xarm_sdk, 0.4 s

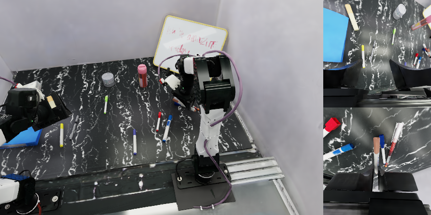R 320 -323 47, 13 6 -99, 74 -67 6, 12. L 267 212 134, 78 -14 -61, 9 -94 33, 88. Camera -304 -102 765, 66 -10 -75, -15 -99 0
right.set_servo_cartesian([320.0, -323.4, 46.7, 176.8, -7.6, 48.6])
right.set_gripper_position(111)
left.set_servo_cartesian([266.9, 212.3, 133.6, 151.6, -46.4, 27.0])
left.set_gripper_position(850)

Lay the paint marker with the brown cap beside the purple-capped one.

right.set_servo_cartesian([309.0, -302.7, 81.2, 176.8, -8.0, 44.1])
right.set_gripper_position(0)
left.set_servo_cartesian([245.0, 169.4, 121.4, 156.5, -47.6, 21.5])
left.set_gripper_position(754)
